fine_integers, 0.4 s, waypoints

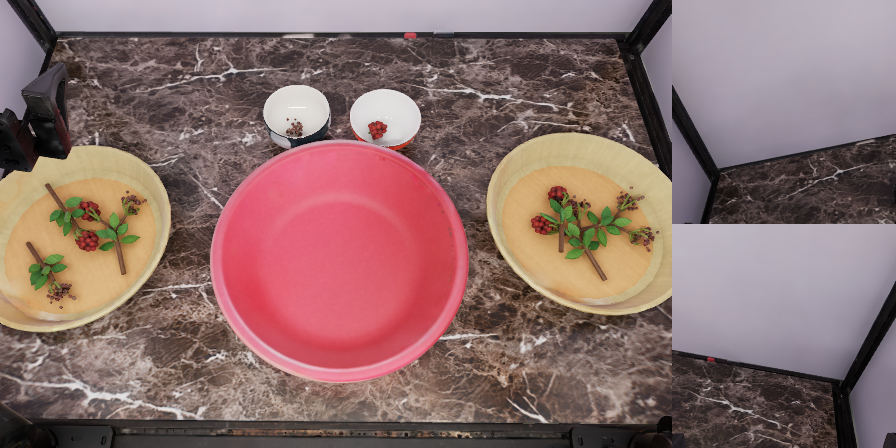R 342 -362 413, 97 7 -24, 11 -98 15, 95. L 318 314 366, 99 -4 -15, -7 -98 -16, 95. Camera -2 2 706, 44 1 -90, 1 -100 -1
34228,-36213,41299,24161,2709,19096,9460,31827,31424,36610,-23064,2452,-19994,9460

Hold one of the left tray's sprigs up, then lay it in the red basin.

33474,-32935,39022,24919,3504,18530,8606,30873,32936,33570,-24413,812,-18385,8252
